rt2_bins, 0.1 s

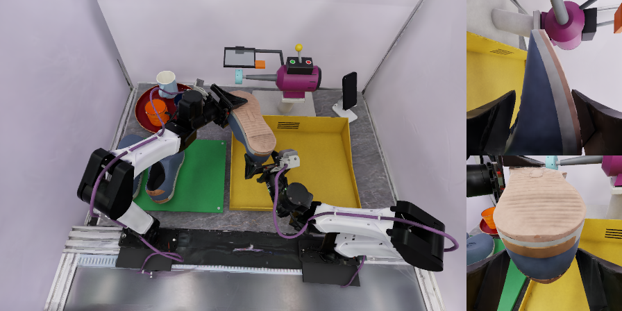R 234 -45 234, 93 35 11, 37 -92 -17, 83. L 396 33 259, 75 -63 -20, 1 -29 96, 71. Camera -165 19 903, 50 2 -86, 7 -100 2

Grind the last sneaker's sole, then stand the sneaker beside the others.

0 128 128 128 127 128 128 23 128 128 128 128 128 128 152
